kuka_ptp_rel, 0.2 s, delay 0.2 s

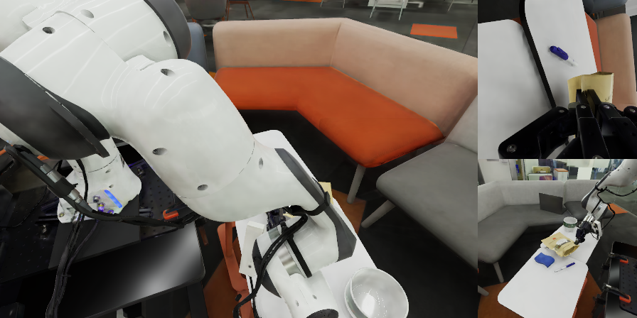R joints -63 55 16 -107 36 108 -54, 409 -177 91, 15 90 -40, 31 34 89, 7. Camera 218 -551 699, 20 70 -69, 95 -32 -5

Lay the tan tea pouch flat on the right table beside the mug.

PTP_REL {A1 -0.37, A2 3.07, A3 -0.85, A4 6.29, A5 -1.61, A6 -3.69, A7 0.72}
GRIP(0.0)
